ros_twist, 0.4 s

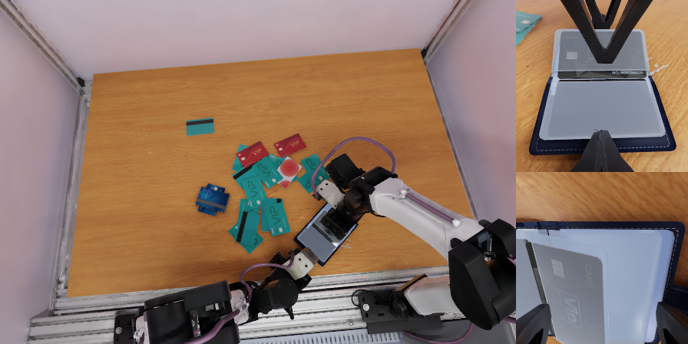R 215 -181 28, -10 10 -99, 64 -76 -14, 71. L 142 -88 16, 57 -70 -42, -77 -63 1, 0. Camera 68 32 864, 34 -1 -94, -9 -100 -2

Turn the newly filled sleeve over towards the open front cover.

right_twist: {linear: {x: 0.000, y: -0.002, z: -0.001}, angular: {x: 0.00, y: 0.00, z: 0.00}}
right_gripper: {position: 0.072}
left_twist: {linear: {x: 0.000, y: 0.000, z: 0.000}, angular: {x: 0.00, y: 0.00, z: 0.00}}
left_gripper: {position: 0.000}
